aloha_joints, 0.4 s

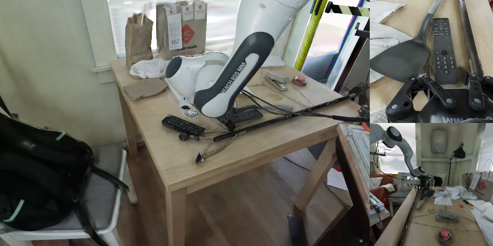R joints 6 52 -21 -103 -17 125 -37, 476 -230 14, -50 -41 -77, -64 77 0, 64. Camera 476 466 557, 18 -75 -63, -97 -25 2
[0.103, 0.903, -0.361, -1.793, -0.290, 2.182, -0.645, 0.72]

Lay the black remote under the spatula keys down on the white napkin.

[0.107, 0.893, -0.361, -1.805, -0.301, 2.184, -0.641, 0.71]
